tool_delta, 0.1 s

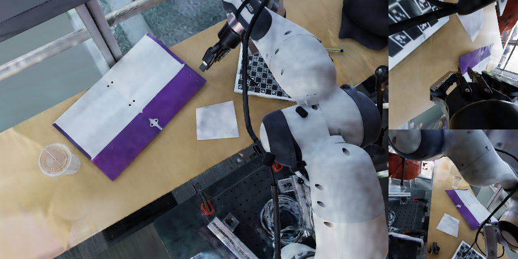R 42 937 466, -56 71 -42, -48 -70 -53, 24. Camera 989, 0 97 25, 100 0 0

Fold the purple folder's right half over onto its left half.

R497493510501503500499
